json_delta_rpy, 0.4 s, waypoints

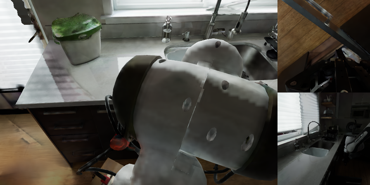R 402 15 -31, 3 3 -100, 12 99 4, 0. Camera -118 -4 705, 60 33 -73, 48 -88 0

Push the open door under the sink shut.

{"arm": {"position": {"x": -27.0, "y": 81.8, "z": -122.4}, "rotation": {"roll": 1.2, "pitch": -1.2, "yaw": -16.1}}}
